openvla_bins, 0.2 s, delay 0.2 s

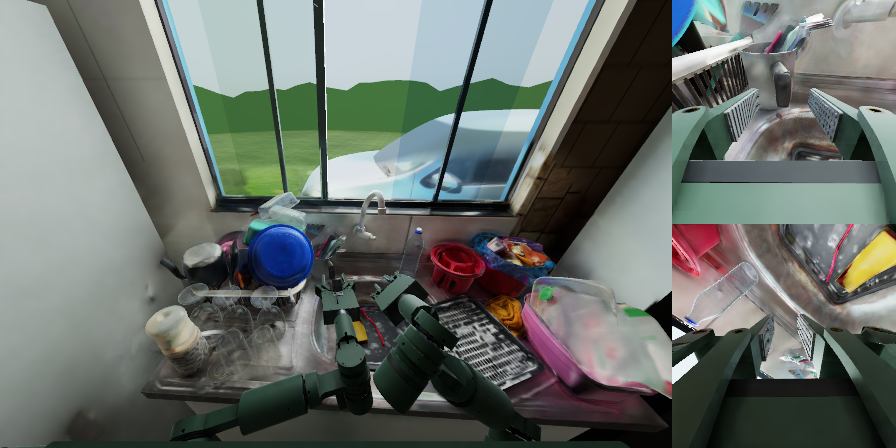R 141 177 629, 1 10 100, -74 67 -6, 30. L -9 188 737, -11 -20 97, 99 -7 10, 60. Base. Camera 631, 0 -85 -53

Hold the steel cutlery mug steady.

128 128 128 128 128 128 96 126 126 148 128 128 128 180 128 128 128
